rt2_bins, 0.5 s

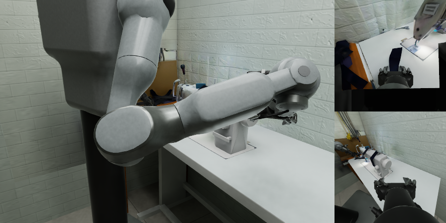R 292 -446 207, 74 33 -59, 40 -92 -1, 89. L 612 275 10, 40 -55 -73, -81 -58 -2, 62. Camera -482 -644 483, 75 58 -31, 61 -79 0

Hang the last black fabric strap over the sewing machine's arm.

0 128 128 128 128 128 128 0 128 128 127 127 127 127 105
